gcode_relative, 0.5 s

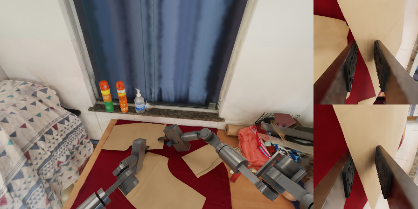R 676 -25 58, 36 70 -62, 30 54 79, 21. L 612 65 58, 75 -29 -60, 58 -15 80, 19. Base. Camera 55 -2 829, 79 0 -61, 0 -100 -1

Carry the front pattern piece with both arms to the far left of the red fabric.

T1 G91 G1 X-4.7 Y-6.5 Z-8.6 A-2.0 B0.0 C0.9 S34.2
T2 G91 G1 X-7.1 Y1.7 Z-9.8 A3.4 B1.6 C-0.4 S35.6
